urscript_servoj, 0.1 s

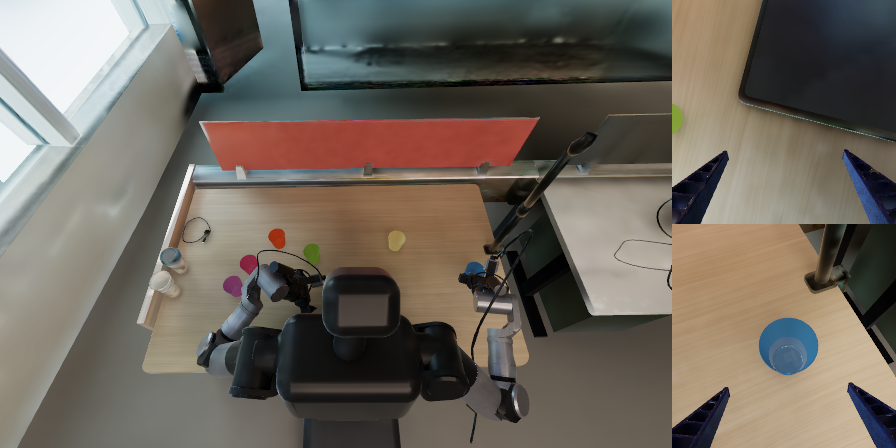R joints 16 -42 -27 -116 -40 61 -75, 343 -533 141, 67 -24 -71, -34 -94 0, 103. L joints -13 41 -12 -133 56 92 121, 286 129 132, 17 -45 -88, -97 -23 -6, 103. Camera -138 10 1294, 55 2 -84, -1 -100 -3
servoj([0.2714, -0.7290, -0.4742, -2.0160, -0.7008, 1.0631, -1.3124]) # right
rq_move(0) # right
servoj([-0.2183, 0.7149, -0.2112, -2.3207, 0.9824, 1.6001, 2.1151]) # left
rq_move(0) # left

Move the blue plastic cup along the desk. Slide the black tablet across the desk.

servoj([-0.2518, 0.7206, -0.2683, -2.3116, 0.9922, 1.6368, 2.1547]) # left
